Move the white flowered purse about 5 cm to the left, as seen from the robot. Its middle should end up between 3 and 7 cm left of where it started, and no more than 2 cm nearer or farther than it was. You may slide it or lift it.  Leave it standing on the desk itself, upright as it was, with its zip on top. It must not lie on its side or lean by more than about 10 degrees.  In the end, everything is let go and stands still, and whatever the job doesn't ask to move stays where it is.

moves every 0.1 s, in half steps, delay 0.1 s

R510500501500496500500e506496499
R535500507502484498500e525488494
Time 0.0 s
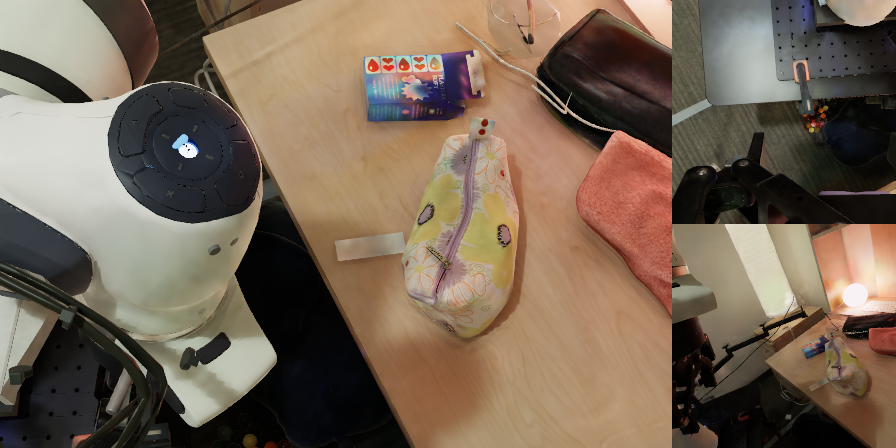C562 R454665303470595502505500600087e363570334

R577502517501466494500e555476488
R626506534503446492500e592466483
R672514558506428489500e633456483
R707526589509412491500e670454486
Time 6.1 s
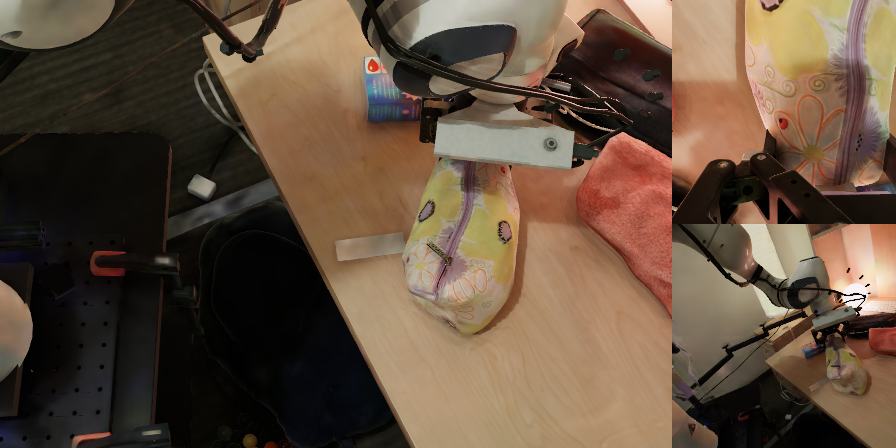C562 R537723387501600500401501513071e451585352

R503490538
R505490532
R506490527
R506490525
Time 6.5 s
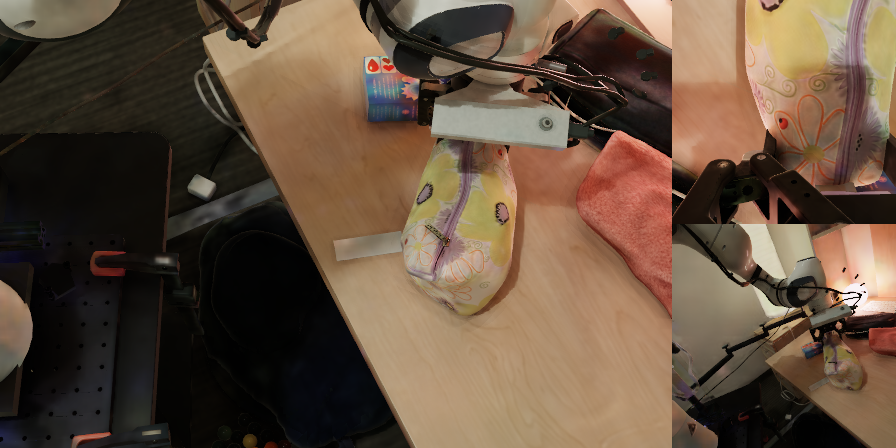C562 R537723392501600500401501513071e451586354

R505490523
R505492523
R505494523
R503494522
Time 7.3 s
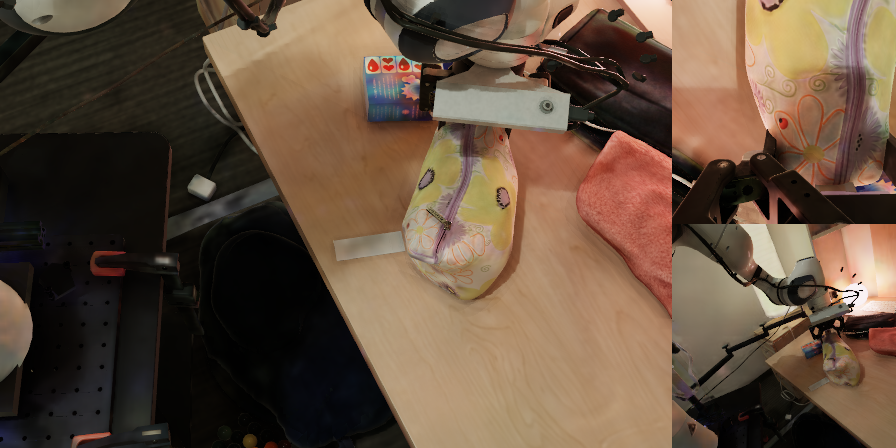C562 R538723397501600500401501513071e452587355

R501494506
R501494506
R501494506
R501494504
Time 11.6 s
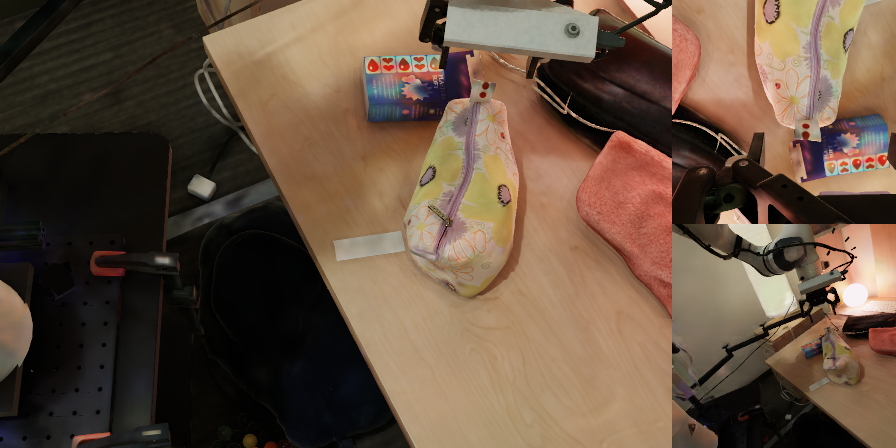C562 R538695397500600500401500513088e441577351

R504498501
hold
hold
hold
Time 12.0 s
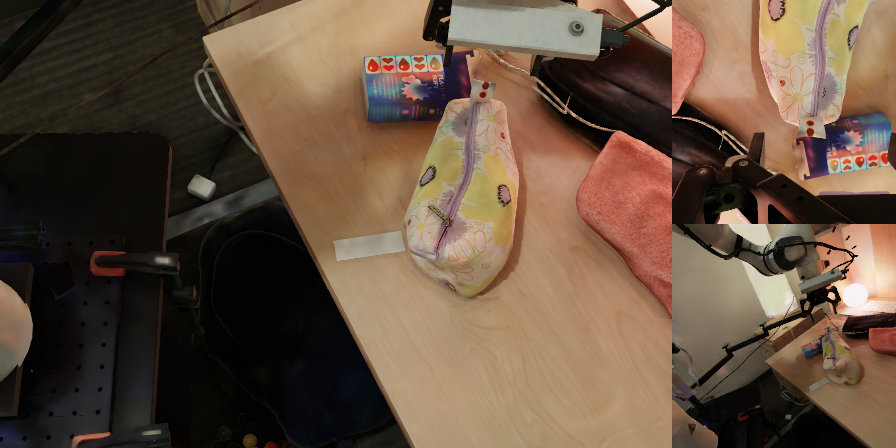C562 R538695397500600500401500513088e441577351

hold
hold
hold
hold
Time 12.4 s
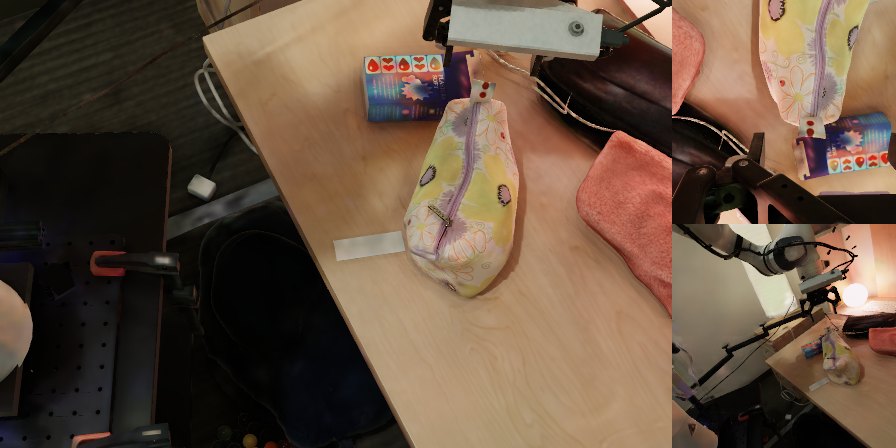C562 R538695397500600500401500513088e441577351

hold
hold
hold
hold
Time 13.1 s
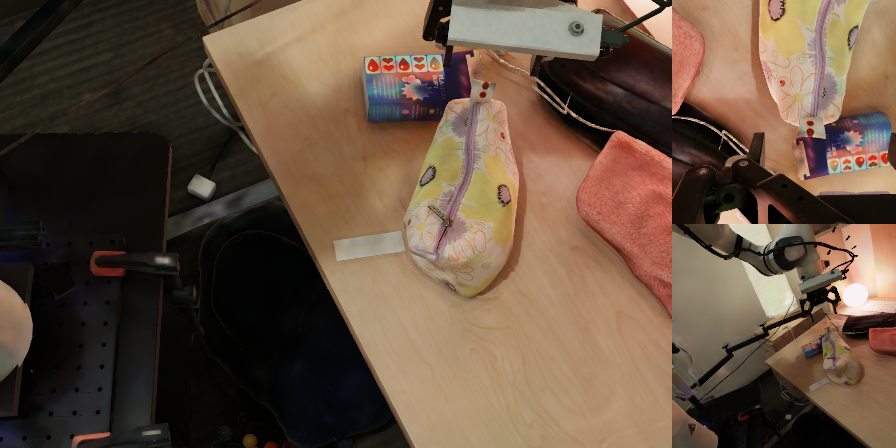C562 R538695397500600500401500513088e441577351

done
